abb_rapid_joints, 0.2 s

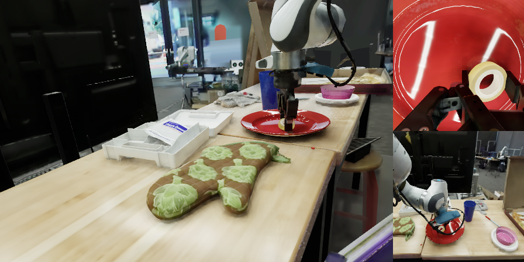R joints -10 -11 11 -155 3 144 -57, 400 4 18, -1 0 -100, -81 59 1, 48. Camera -78 585 270, 82 -47 -32, -52 -85 -9
MoveAbsJ [-10.0,-11.3,10.7,-154.7,3.0,143.5,-56.5], vmax, fine, tool0;
g_MoveTo 47.5;

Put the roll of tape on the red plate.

g_MoveTo 64.4;
